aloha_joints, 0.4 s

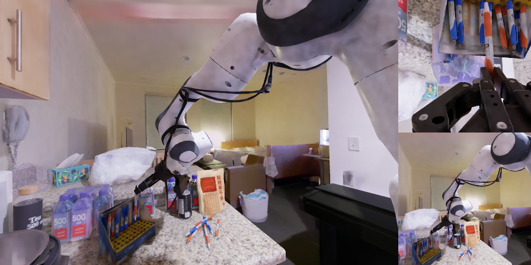R joints 9 15 -6 -118 98 152 -117, 702 77 199, 66 47 -59, -58 81 0, 12. Camera 113 326 417, 70 -71 1, -71 -70 -2
[0.151, 0.259, -0.103, -2.064, 1.705, 2.658, -2.039, 0.14]

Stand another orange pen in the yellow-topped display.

[0.142, 0.336, -0.102, -1.990, 1.756, 2.649, -2.082, 0.00]
